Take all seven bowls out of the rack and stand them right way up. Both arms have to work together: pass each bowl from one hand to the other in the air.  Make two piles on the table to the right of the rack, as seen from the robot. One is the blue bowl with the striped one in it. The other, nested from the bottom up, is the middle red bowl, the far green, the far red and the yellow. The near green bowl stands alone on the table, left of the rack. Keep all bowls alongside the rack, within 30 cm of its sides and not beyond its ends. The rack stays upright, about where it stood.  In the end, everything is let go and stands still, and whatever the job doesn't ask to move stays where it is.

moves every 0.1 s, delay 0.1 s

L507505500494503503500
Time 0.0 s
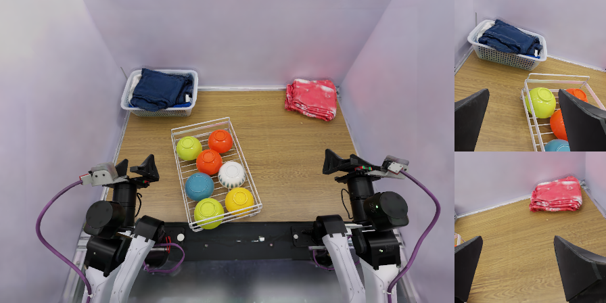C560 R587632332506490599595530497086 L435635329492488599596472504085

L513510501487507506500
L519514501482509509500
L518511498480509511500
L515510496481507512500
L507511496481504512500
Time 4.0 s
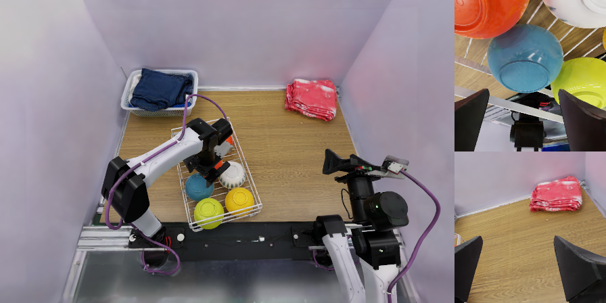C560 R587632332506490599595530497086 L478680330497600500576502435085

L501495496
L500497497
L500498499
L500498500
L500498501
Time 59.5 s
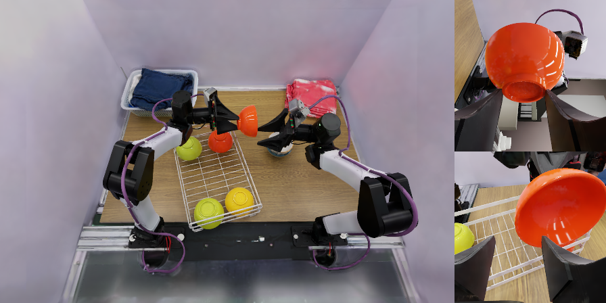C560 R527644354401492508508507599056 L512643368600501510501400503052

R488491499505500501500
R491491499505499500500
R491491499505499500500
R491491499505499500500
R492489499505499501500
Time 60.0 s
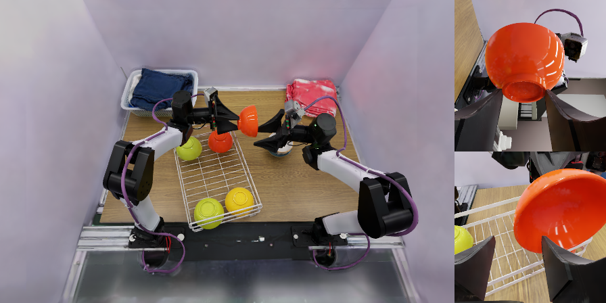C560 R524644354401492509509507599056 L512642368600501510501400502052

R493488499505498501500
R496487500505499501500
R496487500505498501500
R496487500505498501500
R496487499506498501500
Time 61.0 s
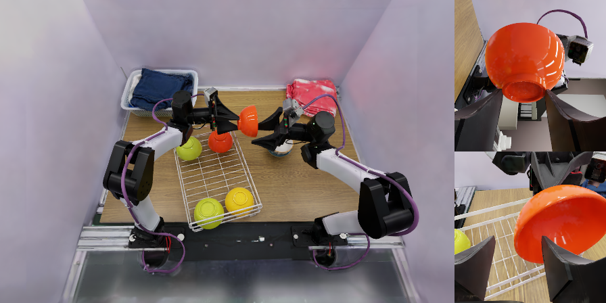C560 R522642354401491508508503600056 L512642368600501510501400503052

hold
R501499498
R501499498
R501499498
hold
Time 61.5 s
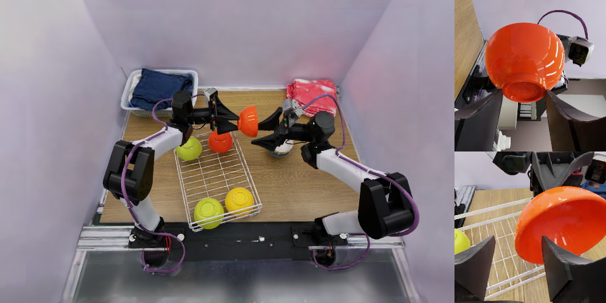C560 R522642354401492508508503600056 L512643368600501510501400503052

hold
hold
hold
R500501500499500500460
R500501500499500500460
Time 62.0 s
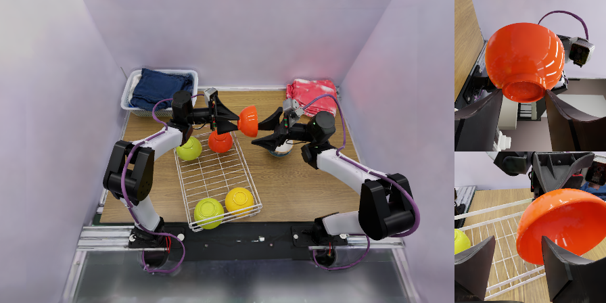C560 R522641354401491508508502600050 L512643368600501510501400503052

R500501500499500500460
R500501500499500500483
R500501500499500500489
hold
hold
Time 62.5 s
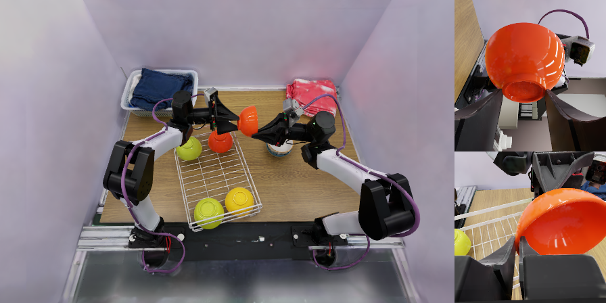C560 R522641354401492508508503600006 L512643367600501509501400502052

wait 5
L500499500500500500514
L501499500500500500513
L501499500500500500512
hold
L499503499
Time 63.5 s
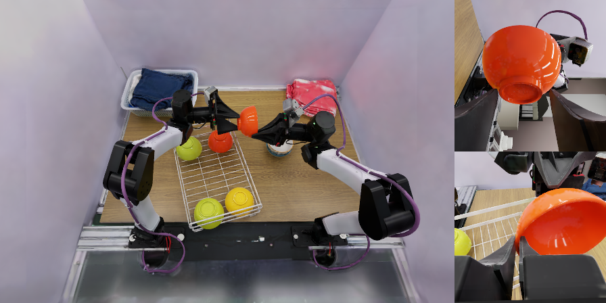C560 R522641353401492508507503600006 L513642368600501510500400501064

L499503499
R505507498497503494496 L487506499498500505500
R510514495494507488496 L474508498498499510500
R514520493492510483496 L465511499498498517500
R517520493492513480496 L458506497501498522500
R518524495491514478496 L461503492502499525500
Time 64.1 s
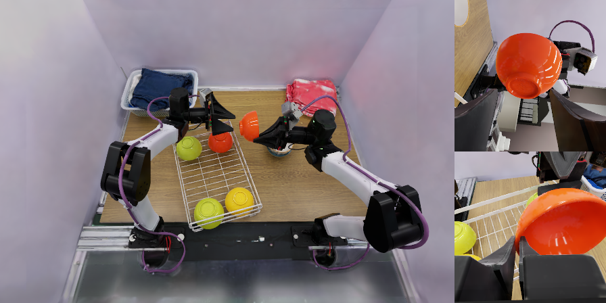C560 R524644351401499511510508599006 L508646370599509513508401507064

R519530496489514476496 L464510486500500527500
R520533493488514475496 L465520484497499529500
R520532491488513474496 L464524485495498530500
R520529488489512474496 L464526487495498531500
R521525488490512475496 L465527490494498531500
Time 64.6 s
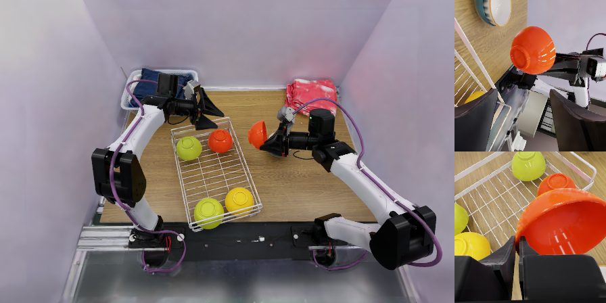C560 R530653349407527526530516594006 L496645372591537518537407504064

R522523488491512475496 L466530491493498531500
R522522488491512476496 L465529492493497530500
R522521489491512476496 L465527492493497530500
R522519490492512476496 L464524494494497530500
R522518491492512477496 L465523495495497530500
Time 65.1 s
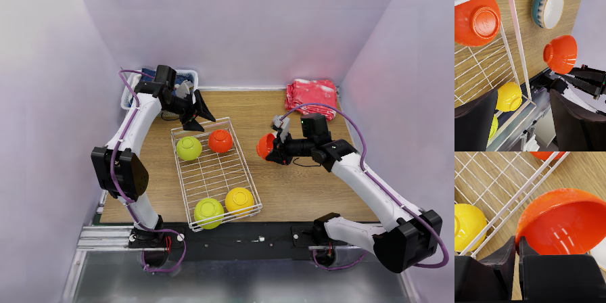C560 R537665344426559531550517585006 L485652372569569521569428511064

R522518492491513477496 L465524495495497530500
R522520492490513477496 L466525494494497530500
R522522492489514476496 L466524496495497530500
R522523492489514476496 L468525496495497530500
R522522492489515476496 L470526495495497530500
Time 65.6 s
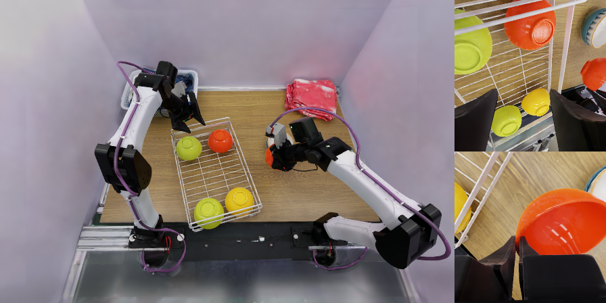C560 R543672340447579532563511577006 L474658374543587522586453518064

R523521492490515477496 L472526495495497529500
R523521492490515477496 L473526496496497527500
R523521491490515477496 L476524497496497524500
R522521491490515476496 L479523497497497521500
R517513494493511482496 L484519495496498515500
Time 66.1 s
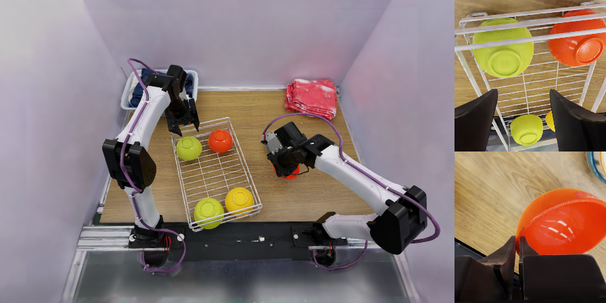C560 R550683335478594524576502565006 L464667374511597521596485522064

R515511495494510484496 L488519493495498511500
R515508496495509486496 L491518494496498509500
R513508496495508486496 L493518493495498508500
R512509496495507487496 L496515494496499506500
R511507496496506488496 L498512495497499504500
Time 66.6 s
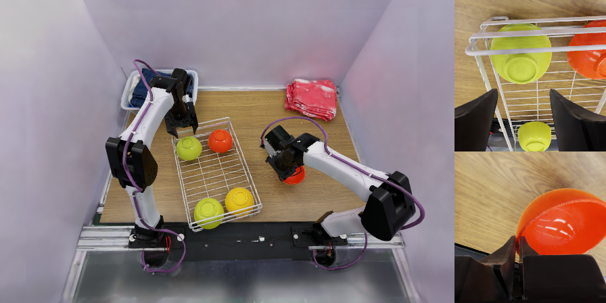C560 R554689333496598518582493557006 L461670374499598520597496524064

R510505496496505489496 L499510495497500503500
R509503496497504490496 L499509495497500502500
R509504496497504490496 L500508495497500502500
R509504497497504490496 L500508495497500501500
R508503497497503491496 L500507496
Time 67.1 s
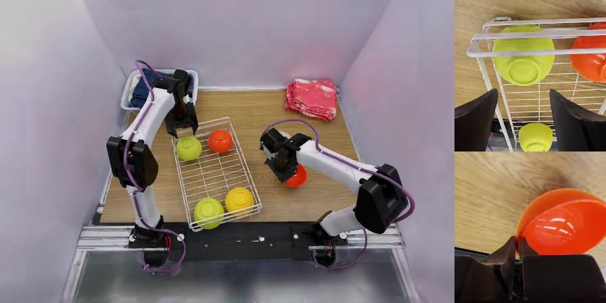C560 R556692332505599514584488552006 L460671374497598519597498524064

R507501497497502493496 L500506497
R506498498498501494496 L500503499
R506496499499501495496
R506496499499500495496
R506496498499500495496
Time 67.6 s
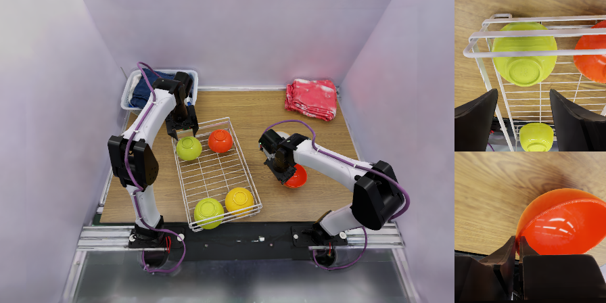C560 R556694332508599513585487551006 L460673373496598517597499524064

R505497498499500496496
R504499498499500497496
R503500498
hold
hold
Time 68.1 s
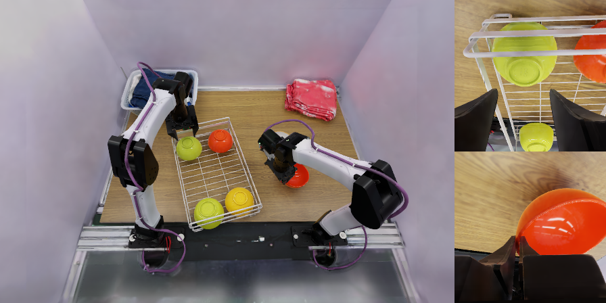C560 R557693332512599512585484551006 L460673373496598517597499524064

hold
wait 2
R496505505503500502496 L502507505502500500500
R493510508505500503496 L503513509504500499500
R493511509505500503496 L503515510504500499500
R496514505504500502496 L502514508503500500500
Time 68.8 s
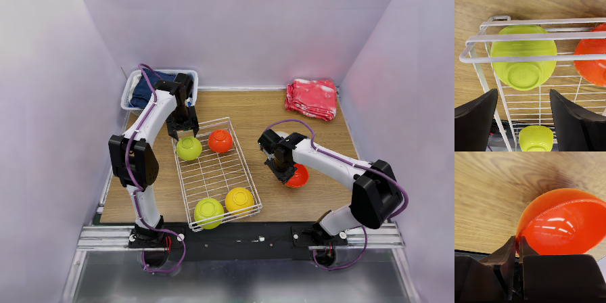C560 R557693333511598514585484551006 L461676373496598517597499524064

R500516501 L501510507
R502516498 L500511503
R502515497 L499511501500500500500
R502512498 L500506501
R503512496 L499503501
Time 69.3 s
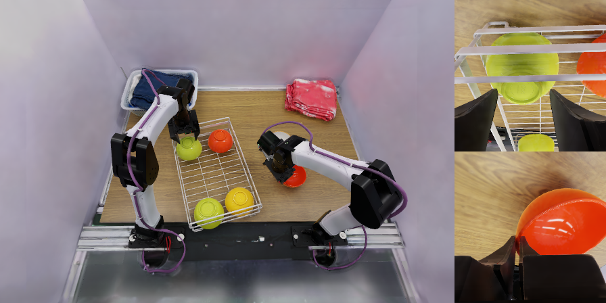C560 R556696334510598516585483550006 L461681374496598518597499524064

R504511495499500499496 L499505498499500500500
R506511494 L498506495
R505509495 L498503497
R504508496 L498502497
R503507496
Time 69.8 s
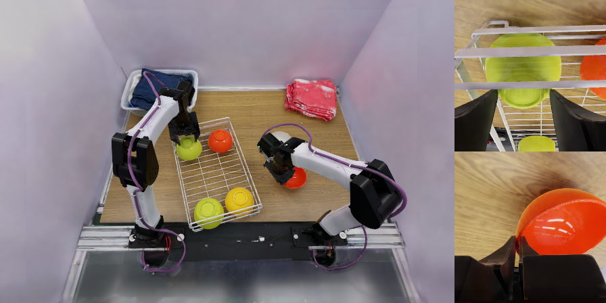C560 R557698333510598516585483550006 L460683373496599516597500524064

R503507496 L499498500
R502506496 L499497500
R502506496 L499497500
R502506496 L499496500
R502506496 L499497500
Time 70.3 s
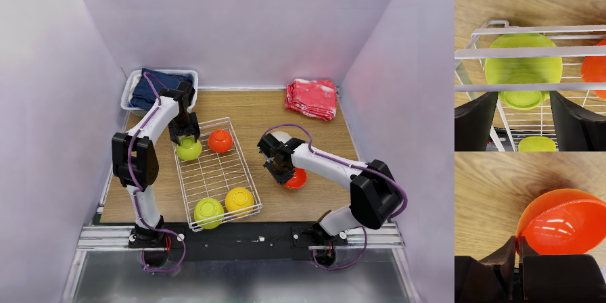C560 R557698333511598516585482550006 L460684373496599516597500524064

R502506496 L499497500
R503506496 L500496500
R502506496 L500497500
R502506497 L500497500
R502506497 L500497500
R502506496 L500497500
R502506497 L501497500
R502506496 L501498500
R502506497
R502506496
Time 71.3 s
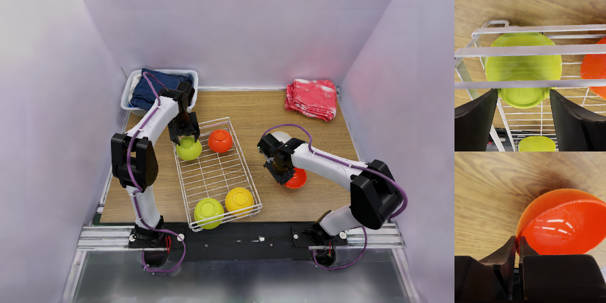C560 R557698333511598517585482550006 L460683373496598517597500524064

R502506496
R502506496
R502506497498501500540 L500500500499500500475
R502506496498501500540 L500500500499500500475
R502505497498500500540 L500499500499500501482
R500503499499500500514 L500499500499500501488
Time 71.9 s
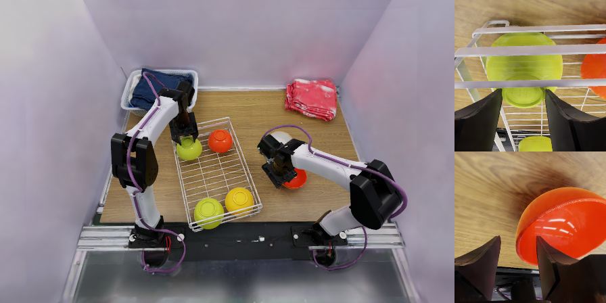C560 R557699332511598516584482551044 L460683373496598517597500524052

R499501501499500501510 L500500500499500500488
L500500501499500500488
L500499501
hold
hold
